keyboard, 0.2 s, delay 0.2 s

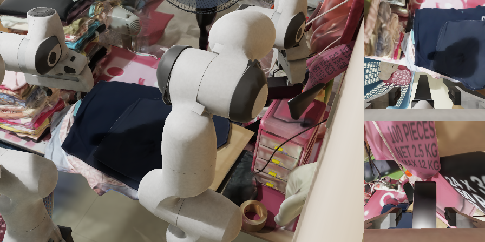R 313 874 1054, 10 99 -3, 15 -4 -99, 69. L -357 915 1007, 1 100 -1, 98 -1 -20, 78. Camera 1228, 0 72 70, 100 0 0

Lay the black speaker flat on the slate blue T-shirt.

R> a1 f7 j1
